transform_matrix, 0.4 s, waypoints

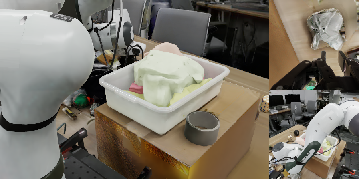R 617 332 156, 6 -11 -99, 28 96 -9, 24. Camera -128 -355 727, 65 58 -49, 66 -75 0
matrix: -0.958 0.281 0.062 0.617 0.274 0.955 -0.110 0.332 -0.090 -0.089 -0.992 0.156; gripper: 0.024

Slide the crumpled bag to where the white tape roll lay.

matrix: -0.950 0.300 0.083 0.619 0.290 0.950 -0.118 0.340 -0.114 -0.088 -0.990 0.141
